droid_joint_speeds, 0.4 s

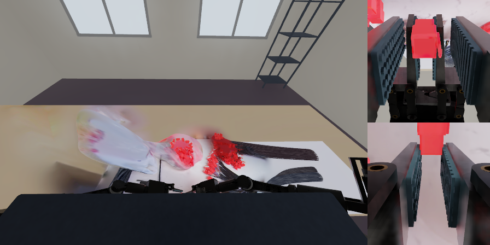R joints -59 45 -86 116 23 -95, 289 -41 69, -1 73 -68, 100 1 0, 13. L joints 62 50 -80 34 -26 124, 291 5 85, 1 -85 -53, 100 1 0, 30. Torso joints 404. Base. Camera 105 -2 893, 70 -2 -72, -1 -100 2

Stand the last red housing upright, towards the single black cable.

[0.00, 0.00, 0.00, 0.00, 0.00, 0.00, 0.89, 0.00, 0.04, 0.02, 0.02, 0.02, -0.02, 0.73, 0.000, 0.000, 0.000, 0.000]
